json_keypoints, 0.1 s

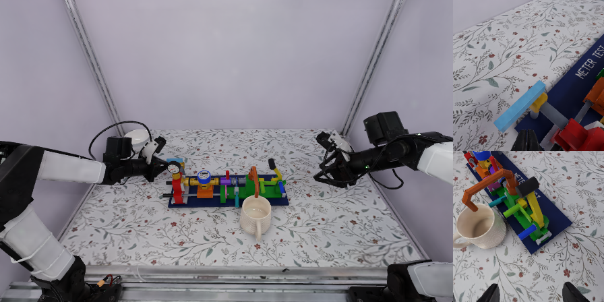R 273 -255 206, 37 63 -68, 83 -55 -5, 54. L 398 243 114, 61 -61 -50, -71 -70 -1, 0. Camera -173 6 660, 77 2 -64, 1 -100 -2
{"right": {"points": [228.0, -331.1, 287.2, 242.0, -234.9, 207.7, 303.5, -275.5, 203.6]}, "left": {"points": [324.3, 316.9, 173.8, 390.8, 236.2, 114.1, 405.0, 250.3, 114.2]}}

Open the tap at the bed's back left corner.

{"right": {"points": [210.3, -338.9, 288.0, 235.9, -250.0, 202.9, 290.8, -300.3, 199.6]}, "left": {"points": [324.9, 315.5, 173.7, 391.8, 235.5, 113.6, 405.9, 249.6, 113.7]}}
